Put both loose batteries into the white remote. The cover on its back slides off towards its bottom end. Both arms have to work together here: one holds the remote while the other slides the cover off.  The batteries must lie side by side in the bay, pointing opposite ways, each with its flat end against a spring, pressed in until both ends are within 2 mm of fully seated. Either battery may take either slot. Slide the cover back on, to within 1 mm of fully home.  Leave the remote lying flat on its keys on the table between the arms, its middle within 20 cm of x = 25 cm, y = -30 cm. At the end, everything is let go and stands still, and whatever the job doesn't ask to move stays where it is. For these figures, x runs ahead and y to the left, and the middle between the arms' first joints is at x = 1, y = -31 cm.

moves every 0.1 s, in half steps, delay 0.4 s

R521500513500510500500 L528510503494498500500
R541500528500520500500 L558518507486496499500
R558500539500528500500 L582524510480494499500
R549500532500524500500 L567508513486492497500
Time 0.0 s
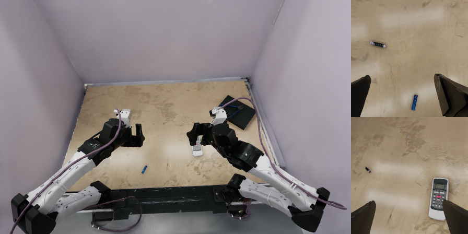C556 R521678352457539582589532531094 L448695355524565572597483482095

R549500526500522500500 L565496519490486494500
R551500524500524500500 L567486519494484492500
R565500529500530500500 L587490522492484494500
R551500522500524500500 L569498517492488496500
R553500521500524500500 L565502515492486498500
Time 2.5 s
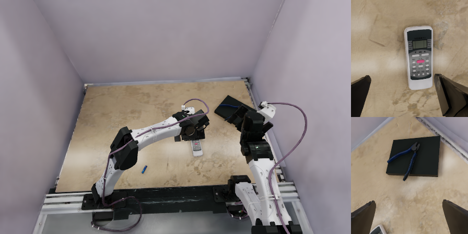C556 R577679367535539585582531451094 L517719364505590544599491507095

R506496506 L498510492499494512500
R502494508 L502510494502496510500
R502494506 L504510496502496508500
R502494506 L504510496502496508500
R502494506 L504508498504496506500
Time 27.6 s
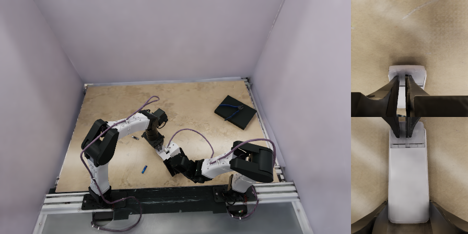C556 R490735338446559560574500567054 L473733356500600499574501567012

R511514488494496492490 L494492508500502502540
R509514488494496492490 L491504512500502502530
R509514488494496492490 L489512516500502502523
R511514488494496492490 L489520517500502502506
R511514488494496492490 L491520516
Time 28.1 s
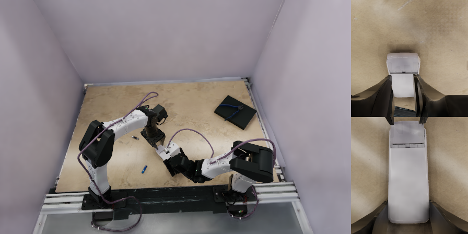C556 R490735338446559560574500567054 L474726358501600501574499567037

R511514488494496492490 L493526512
R511514488494496492490 L494532508
R511514488494496492490 L494536506
R511514488494496492490 L494540504
R511514488494496492490 L496542504496502504500
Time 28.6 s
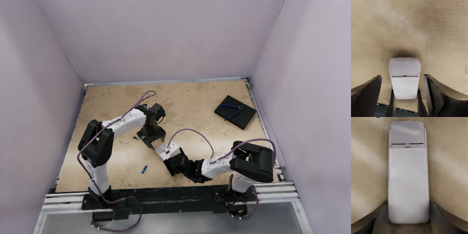C556 R490735338446559560574500567054 L472726360501600501574498568064

R511514488494496492490 L496544502496502504500
R511514488494496492490 L496540502496502504500
R511514488494496492490 L498532502
R511514488494496492490 L498526502
R511514488494496492490 L498524500
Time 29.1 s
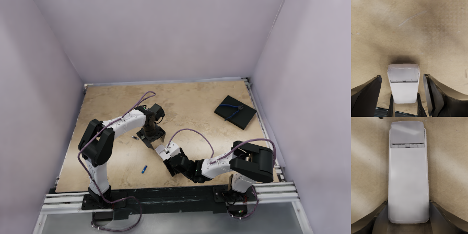C556 R490735338446559560574500567054 L471729361501600502574498567064

R509514488494496492490 L498524500496502504500
R511514488494496492490 L498524500496502504500
R511514488494496492490 L496520498496502504500
R511514488494496492490 L498512500
R511514488494496492490
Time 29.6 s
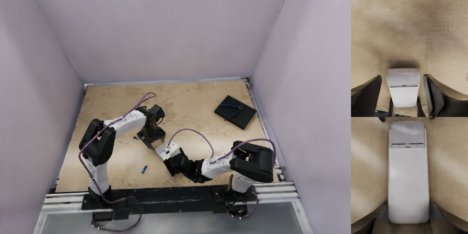C556 R490735338446559560574500567054 L471731361502600502574497567064

R511514488494496492490
R511514488494496492490
R511514488494496492490
R511514488494496492490
R511514488494496492490 L498498500
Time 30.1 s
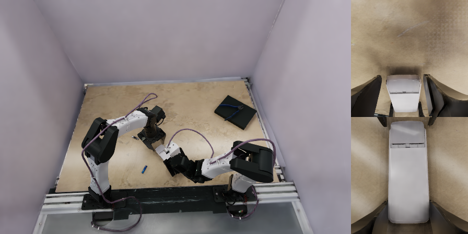C556 R490735338446559560574500567054 L471734361501600500575499567064

R511514488494496492490
R511514488494496492490
R511514488494496492490
R511514488494496492490 L498500500500500502460
R509514488494496492490 L498500500500500502460
R511514488494496492490 L498500500500500502460
R511514488494496492490 L498498500500500502460
R511514488494496492490 L498498500500500502460
R511514488494496492490 L498500500500500502460
R511514488494496492490 L490498510
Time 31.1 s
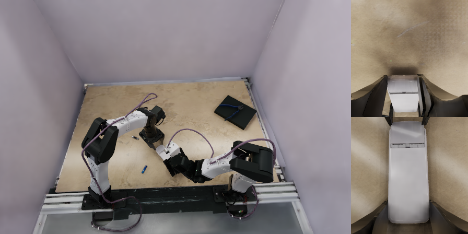C556 R490735338446559560574500567054 L471734361501600500575499567046

R511514488494496492490 L483498517502500500490
R511514488494496492490 L470494531506500502490
R511514488494496492490 L462490540510500506490
R511514488494496492490 L458488546514502511490
R510514490494496492490 L458486548515504513490
R510514490494496492490 L464488542513504513490
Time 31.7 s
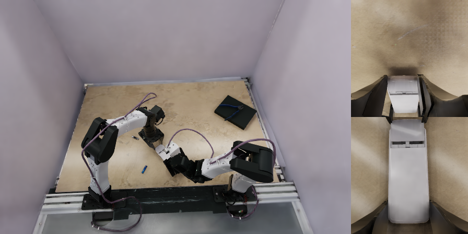C556 R490735338446559560574500568054 L470734363501600501574499567046

R511514488494496492490 L474492537514504511490
R511514488494496492490 L482496533512502507490
R509514488494496492490 L487500529510502506490
R511514488494496492490 L489502529510502504490
R511514488494496492490 L495500528510502502490
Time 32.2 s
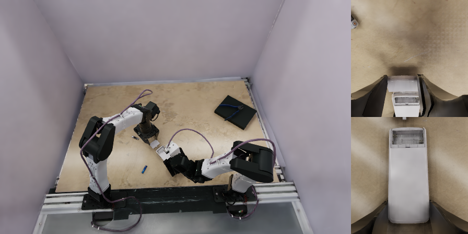C556 R490735338445559560574500568054 L462733369494600507574500567046

R510514490494496492490 L499502526510502500490
R510514490494496492490 L503506524508500498490
R509514488494496492490 L503510524508500498490
R509514488494496492490 L501512522508500498490
R509514488494496492490 L503508518506500498490
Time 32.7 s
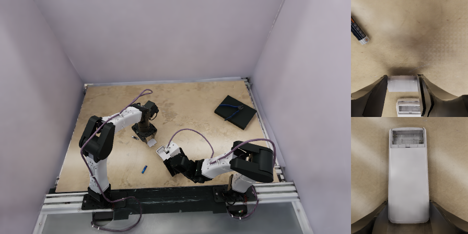C556 R490735338446559560574500568054 L459733371489599509574502567046

R510514490494496492490 L503504514506502498490
R510514490494496492490 L504502510
R511514488494496492490 L504502510
R509514488494496492490 L504502508
R511514488494496492490 L504502508
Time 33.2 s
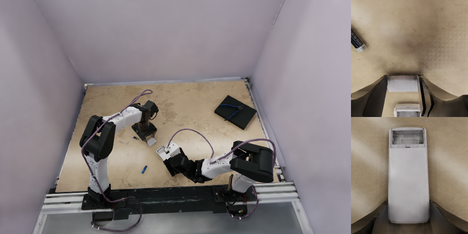C556 R490735338446559560574500568054 L458735373489599511574501567046

R510514490494496492490 L502502504
R510514490494496492490 L502502502
R509514488494496492490
R509514488494496492490
R509514488494496492490
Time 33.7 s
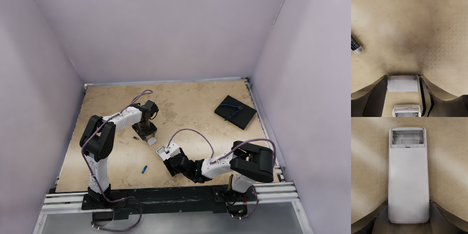C556 R490735338446559559574500568054 L459735374489599513575499566046

R510514490494496492490
R510514490494496492490
R508514490494496492490 L498502498500498500517
R509514488494496492490 L498502498500498500517
R511514488494496492490 L500502498500500500517
R509514488494496492490
R510514490494496492490
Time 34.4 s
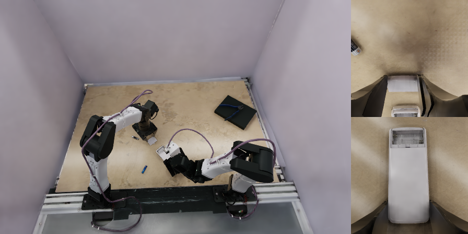C556 R490735338446559559574500568054 L459735374490599513575499566046

R510514490494496492490
R509514488494496492490
R509514488494496492490 L498476500
R509514488494496492490 L498452500500498500500
R510514490494496492490 L488436499502490502500
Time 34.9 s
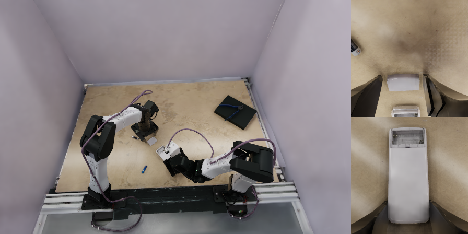C556 R490735338446559559574500568054 L459735374490599513575499566062

R510514490494496492490 L478422503506484504500
R510514490494496492490 L466420506510474506488
R509514488494496492490 L454424508514466509488
R509514488494496492490 L444438507516458511481
R510514490494496492490 L442452507515456513490
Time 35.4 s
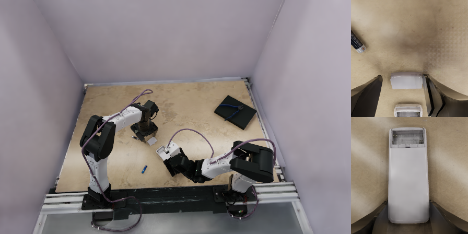C556 R490735338446559559574500568054 L458734373488599511574502567062

R510514490494496492490 L454464502514464511493
R510514490494496492490 L456478496510468510490
R510514490494496492490 L458488492508472510490
R510514490494496492490 L460488494508474508493
R510514490494496492490 L468486496508478506500
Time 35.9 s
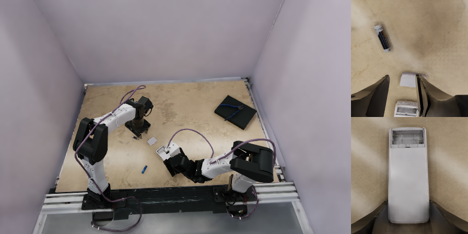C556 R490735338446559559574500568054 L449726375479597514558501581041

R510514490494496492490 L478486499510484504500
R510514490494498492490 L484488499510488502500
R510514490494498492490 L486492499510488502500
R510514490494498492490 L488494503510490502500
R511514488494496492490 L490494510510490500500
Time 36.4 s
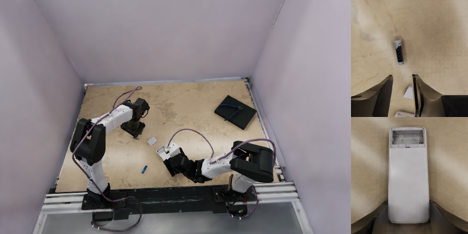C556 R490735338446559559574500568054 L443727374472595512548503588031

R509514488494496494490 L492492510510492500500
R509514488494496494490 L494488508508492500500
R509514488494496492490 L496486506508494500500
R509514488494496492490 L498484506506496500500
R511514488494496494490 L498484506506496500500
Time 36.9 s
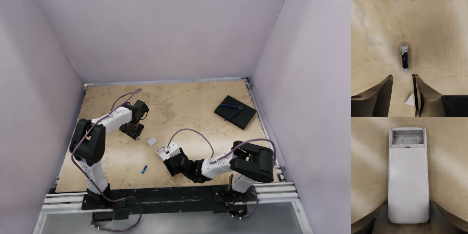C556 R490735338446559559574500568054 L441730373470594512544503590031

R510514490494496494490 L498484504506498500500
R510514490494496492490 L498484504506498498500
R509514488494496492490 L500486504
R510514490494496492490 L500490502
R510514490494496494490
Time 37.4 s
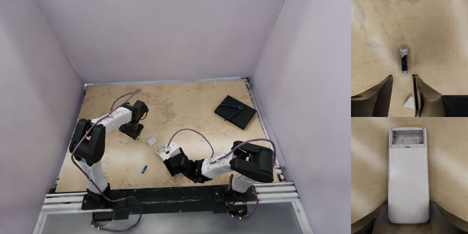C556 R490735338446559559574500568054 L440730374469594513542502591031

R510514490494496492490
R510514490494496492490 L500504498
R510514490494498492490
R510514490494496492490 L500516498
R510514490494496492490 L500524500
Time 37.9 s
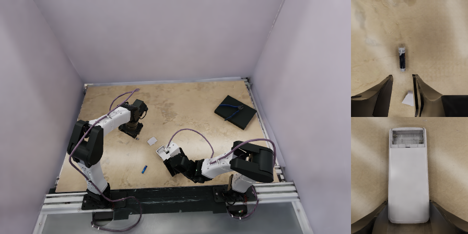C556 R490735338446559559574500568054 L440728374470594515542499591031

R510514490494496492490 L498530500
R510514490494496492490 L500528502
R510514490494498492490 L500528504
R510514490494498492490 L502528504
R510514490494496492490 L502530502
R511514488494496494490 L502534500
R509514488494496494490 L500534500
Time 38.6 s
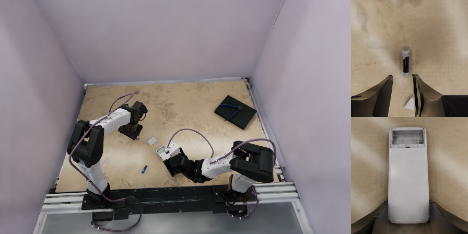C556 R490735338446559559574500568054 L440731373470594515542499591031

R510514490494496492490 L500528500
R510514490494496492490 L500522500
R510514490494496494490 L500518500
R510514490494496492490 L500518498494502502500
R510514490494496492490 L500518496494502502500
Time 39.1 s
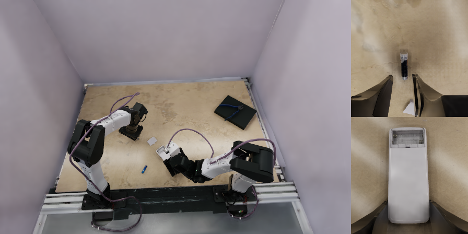C556 R490735338446559559574500568054 L440733374470594516541498591031

R510514490494498492490 L500516496494502502500
R510514490494498492490 L500508498
R510514490494496492490
R509514488494496494490
R509514488494496494490
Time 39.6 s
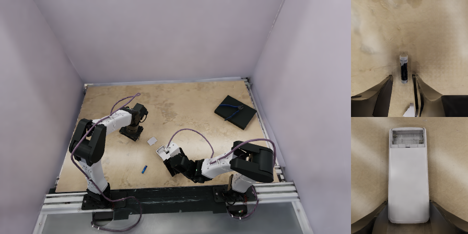C556 R490735338446559559574500568054 L440735373469594515541499591031

R510514490494496494490
R510514490494496492490
R510514490494496492490
R510514490494498492490
R510514490494498492490 L502498502
R510514490494496492490
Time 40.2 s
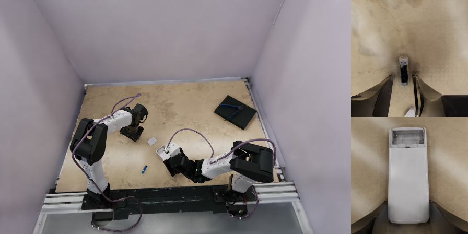C556 R490735338446559559574500568054 L440736374469594514542500591031

R511514488494496494490
R509514488494496494490
R510514490494496492490
R510514490494496492490
R510514490494496494490
R510514490494496492490
R510514490494498492490
R510514490494498492490
R510514490494496492490
R511514488494496494490
R509514488494496494490
R510514490494496494490
R510514490494496492490 L500500500500500500469
R510514490494496492490 L502500500500500500469
R510514490494498492490 L500500500500500500480
R510514490494496492490 L500500500500500500492
R510514490494498494490 L500500498500500500492
R510514490494496494490 L500500498500500500492
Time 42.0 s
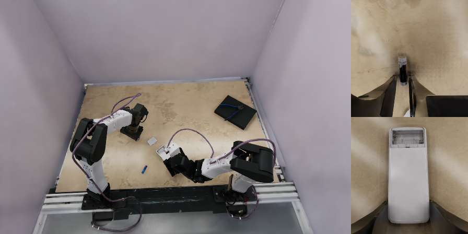C556 R490735338446559559574500568054 L440736374470594515542499591009

R510514490494496494490 L500476498
R510514490494496492490 L500452498
R510514490494498492490 L504438494498506500492
R510514490494498494490 L508432490496514500492
R510514490494496492490 L513440481492524500492
R511514488494496494490 L517446475490534500492
R511514488494496494490 L523460471488542499492
R510514490494498492490 L532468467486552499492
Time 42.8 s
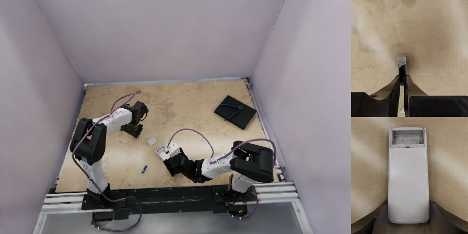C556 R490735338446559559574500568054 L440732375470594514542500591009

R510514490494496492490 L540474468484556497492
R510514490494496492490 L539476470484558495492
R509514488494496494490 L539478472486560495492
R510514490494496494490 L537484470484560497492
R510514490494498492490 L539486470484562497492
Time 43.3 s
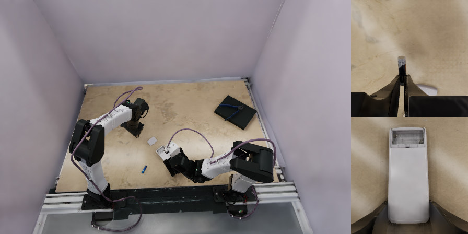C556 R490735338446559559574500568054 L443726372473595513561507579009

R510514490494498492490 L539488472484562497492
R510514490494498492490 L539492472484562497492
R511514488494496494490 L537498470484560497492
R509514488494496494490 L538500468484560499492
R509514488494496494490 L538500468484562497492
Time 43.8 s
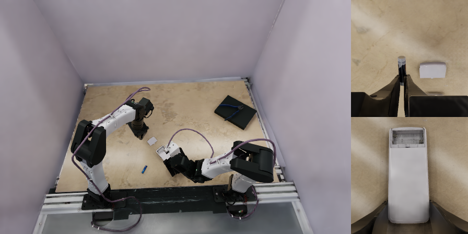C556 R490735338446559559574500568054 L449723369479597513582510557009

R509514488494496494490 L537500470484562497492
R508514490494496494490 L537500472484562497492
R510514490494496494490 L537500472486562497492
R510514490494496494490 L539500470486562497492
R510514490494496494490 L537498470486562497492
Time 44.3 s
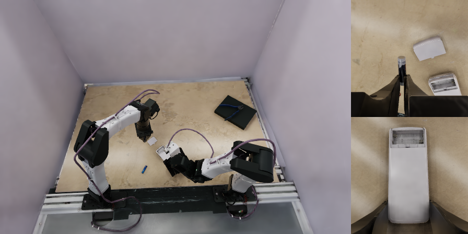C556 R490735338446559559574500568054 L456723364485598511597512522009

R510514490494498494490 L537498472486562495492
R510514490494498492490 L537500472486560495492
R510514490494498492490 L537500470486560495492
R510514490494496494490 L537500470488562495492
R511514488494496494490 L540500468488562495492
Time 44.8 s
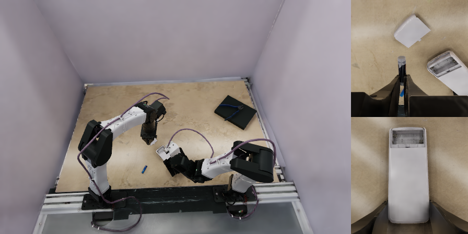C556 R490735338446559559574500568054 L462723361490599508599511487009

R509514488494496494490 L537500470488562495492
R510514490494496494490 L539500472488562493492
R510514490494496494490 L535504472488558493492
R510514490494496494490 L531506473488552493492
R510514490494498492490 L525506477490540496492
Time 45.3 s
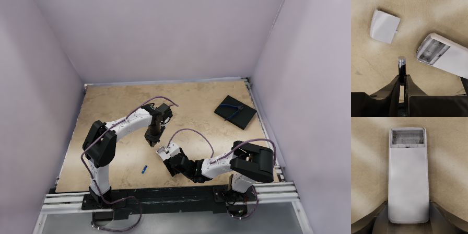C556 R490735338446559559574500568054 L467723357494600505590508457009

R510514490494498492490 L521510483492528496492
R510514490494498494490 L517514485494520498492
R509514488494496494490 L515518485496516496492
R509514488494496494490 L517520487496516496492
R509514488494496494490 L517522485496514496492
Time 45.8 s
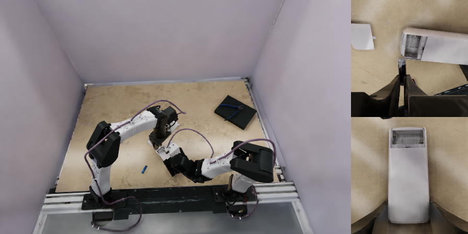C556 R490735338446559559574500568054 L472723354497600502574503433009

R510514490494496494490 L513522485496512498492
R510514490494496494490 L511520483496508498492
R510514490494496494490 L507516482496508500492
R510514490494498494490 L505516482496506500492
R510514490494498494490 L505514482496506500492
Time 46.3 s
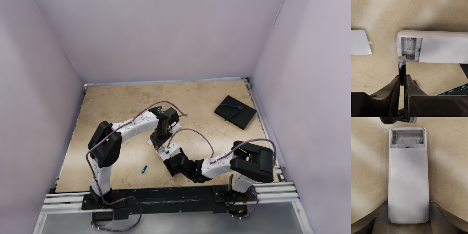C556 R490735338446559559574500568054 L473725354498600501569502428009

R510514490496498494490 L505514482496506500492
R510514490494496494490 L505512482496504500492
R508514490494496494490 L504508490
R509514488494496494490 L502504496
R510514490494496494490
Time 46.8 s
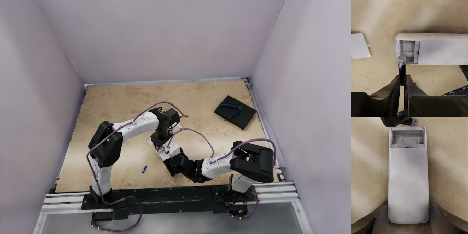C556 R490735338446559559574500568054 L474726353498600500568502427009

R510514490494498494490
R510514490494496494490
R510514490494498494490
R510514490494496494490 L500508500500500498492
R510514490496498494490 L502514500502500496492
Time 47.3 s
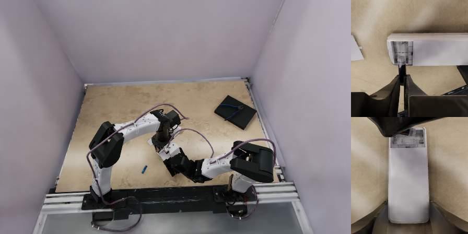C556 R490735338446559559574500568054 L474727352498600499567501426009

R510514490494498494490 L502518500504500494492
R510514490494498494490 L506516504506502492492
R510514490494496494490 L510512506506502490492
R509514488494496494490 L514506509508502490492
R509514488494496494490 L512502509508500490492
R510514490494496494490 L508500504506500492492
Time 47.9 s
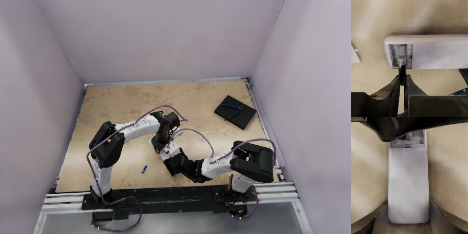C556 R490735338446559559574500568054 L474730351498600499567500426009

R510514490494496494490 L506500502504500494492
R510514490494496494490 L506500502
R510514490496498494490 L504500502
R510514490494498494490
R510514490494496494490
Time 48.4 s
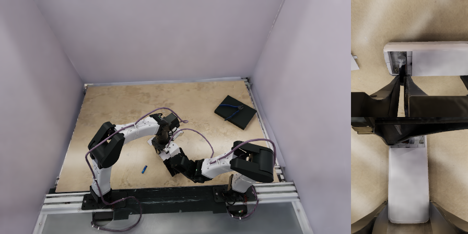C556 R490735338446559559574500568054 L474732351501600501567500425009

R508514490494496494490
R509514488494496494490
R510514490496498494490 L502498500500500502492
R510514490494498494490 L502496500498500504492
R510514490494496494490 L502496500
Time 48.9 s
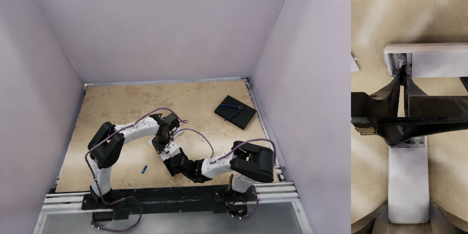C556 R490735338446559559574500568054 L475732352503600502566500425009

R510514490494496494490 L502496500
R509514488494496494490 L504496502
R510514490494498494490 L504496502
R510514490494498494490 L504496502
R510514490494496494490 L502496502
R509514488494496494490 L500496502
R509514488494496494490 L500496502
R510514490494498492490 L500496502
R510514490494498494490 L500496502
R510514490494496494490 L500496502
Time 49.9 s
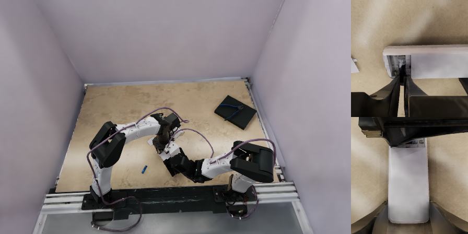C556 R490735338446559559574500568054 L475732352502600501566500425009

R509514488494496494490 L502496504
R509514488494496494490 L502496504
R510514490494498494490 L502498502
R510514490494498494490
R510514490494496494490
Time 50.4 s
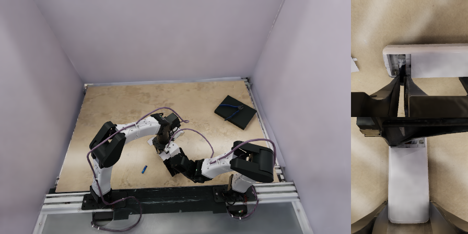C556 R490735338446559559574500568054 L475732352501600501566500425009

R508514490494496494490
R511514488494496494490 L504500504502498498492
R510514490496498494490 L508500508504498496492
R510514490496498494490 L514502511504498494492
R510514490494496494490 L515502515506498492492
R510514490494496494490 L515502513506498492492
R510514490494496494490 L513500513506498494492
R510514490494496494490 L510500508504498496492
R510514490494498494490 L504500502502498498492
R510514490496498494490 L498500498500500500492
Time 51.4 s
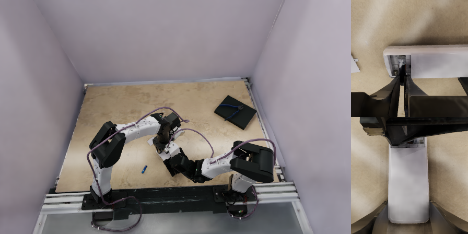C556 R490735338446559559574500568054 L476732352502600502566500425009

R510514490496498494490 L496500496498500500492
R510514490494496494490 L496500496
R510514490494496494490 L496500498
R510514490494496494490
R510514490494496494490
R510514490494496494490
R510514490496498492490
R510514490496498494490
R510514490494498494490
R510514490494496494490
R510514490494496494490
R509514488494496494490
R510514490494496494490
R510514490494496494490
R510514490494496494490
R510514490496498494490
R510514490496498494490
R510514490494498494490
R510514490494496494490 L502498500500500500514
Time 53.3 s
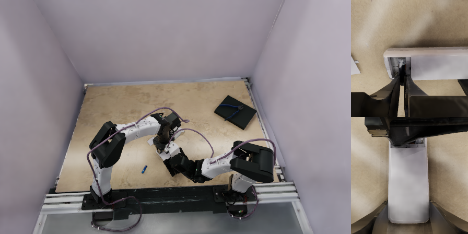C556 R490735338446559559574500568054 L476732352502600502566500425009

R510514490494496494490 L502498500500500500509
R509514488494496494490 L502498500500500500508
R510514490494496494490
R510514490494496494490
R510514490494496494490
R510514490496498494490
R510514490496498492490 L502482502
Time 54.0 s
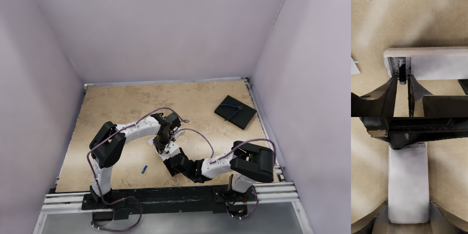C556 R490735338446559559574500568054 L476732352502600502566500425018

R510514490494496494490 L502466502
R510514490494496494490 L498458500498498502500
R510514490494496494490 L496452502498498504500
R510514490494496494490 L496466500498498504482
R510514490494498494490 L494484498498500504482
R510514490496498494490 L496496498500500502490
R510514490496498494490 L498502500
R510514490494496494490
